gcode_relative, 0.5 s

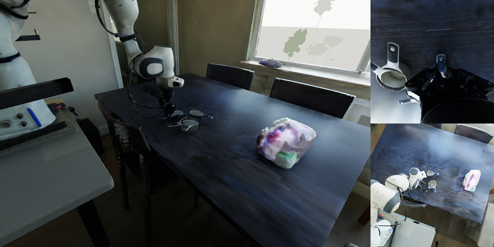R 531 -136 26, 0 -1 -100, 6 100 -1, 25. Camera 51 -855 482, 55 66 -50, 77 -64 -1

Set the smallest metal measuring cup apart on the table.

G91 G1 X-2.1 Y0.0 Z-3.1 A0.0 B0.2 C1.5 S0.4
